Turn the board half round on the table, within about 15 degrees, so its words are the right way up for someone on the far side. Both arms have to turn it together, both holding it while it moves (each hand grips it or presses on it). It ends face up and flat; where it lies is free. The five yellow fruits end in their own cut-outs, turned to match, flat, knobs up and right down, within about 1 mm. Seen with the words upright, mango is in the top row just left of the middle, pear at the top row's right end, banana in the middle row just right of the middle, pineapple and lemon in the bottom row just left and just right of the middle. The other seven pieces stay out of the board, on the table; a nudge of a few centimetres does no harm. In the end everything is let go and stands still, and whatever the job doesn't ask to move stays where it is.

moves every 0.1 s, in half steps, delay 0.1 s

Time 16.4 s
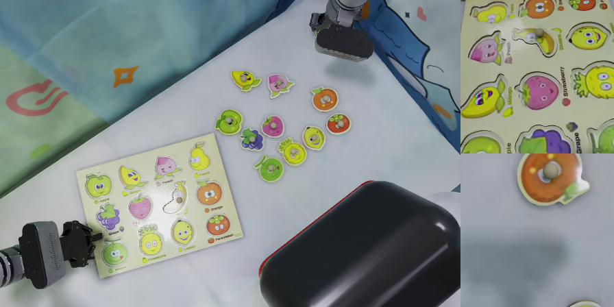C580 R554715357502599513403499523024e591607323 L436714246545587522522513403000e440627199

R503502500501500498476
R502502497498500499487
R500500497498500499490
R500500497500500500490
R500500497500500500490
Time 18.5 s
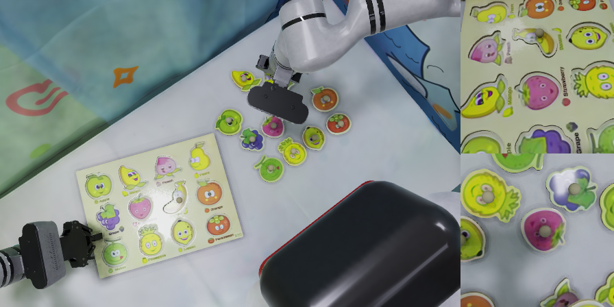C580 R520703324499598519407492535000e569609321 L437714246545587522522513403000e440627199

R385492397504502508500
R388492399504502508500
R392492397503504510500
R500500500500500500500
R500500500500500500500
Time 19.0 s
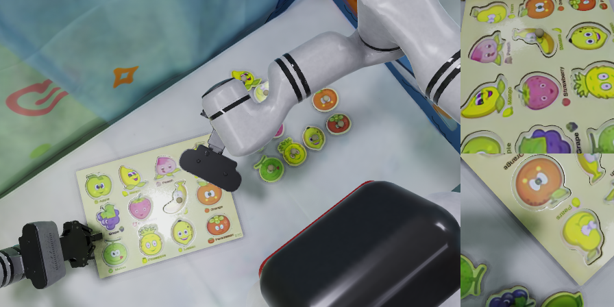C580 R499702303493598520408486536000e548613312 L437714246545587522522513403000e440627199

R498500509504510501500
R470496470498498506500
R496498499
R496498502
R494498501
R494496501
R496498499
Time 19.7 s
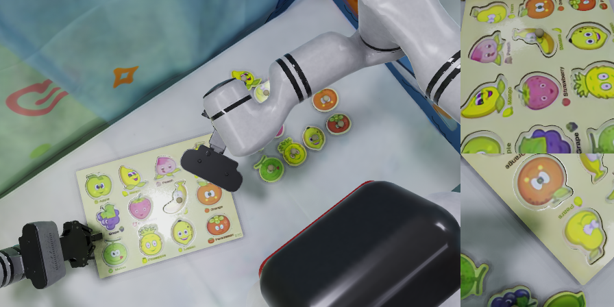C580 R499702304495597522409486540000e548613312 L437714246545587522522513403000e440627199

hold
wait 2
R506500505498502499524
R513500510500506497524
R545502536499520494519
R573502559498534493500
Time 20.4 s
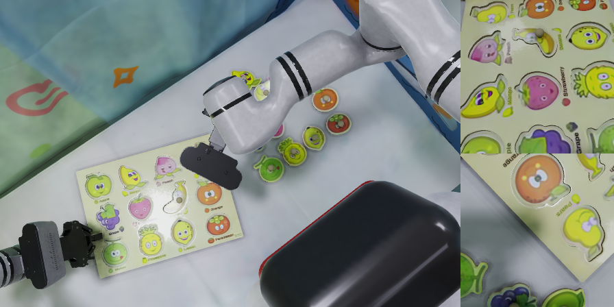C580 R501702307497598522412487545023e551613313 L437714246545587522522513403000e440627199

R601502582500546490500
R611502588500550490500
R605504580503546490500
R592502571503540490500
R558502543501526496500e537508507
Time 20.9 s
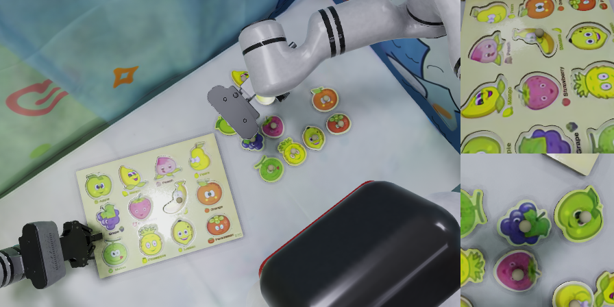C580 R525703326513597521434493575023e564612320 L437714246545587522522513403000e440627199

R534500525501514498500e523510502
R512502507
R506500502
hold
hold
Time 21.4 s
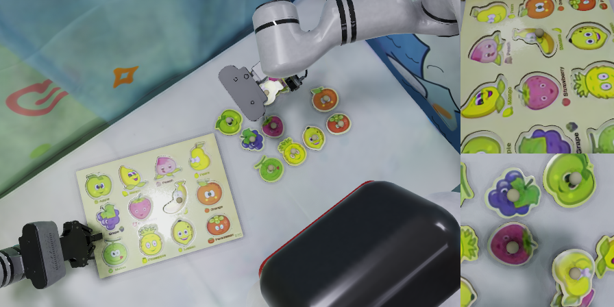C580 R529703329515597521439492579023e567613320 L437714246545587522522513403000e440627199

hold
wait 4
R495504496
R492506494500500497500
R476518482496500495500
R463528470498498493500
